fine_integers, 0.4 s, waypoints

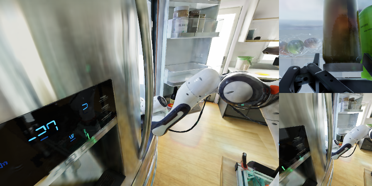R 802 -1 108, 82 14 -55, -17 99 0, 76. Camera 322 455 607, 52 -74 -43, -82 -57 -3
80209,-71,10825,-1824,21494,1019,7598

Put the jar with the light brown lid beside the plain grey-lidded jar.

72571,-5537,21237,869,23020,-438,7530
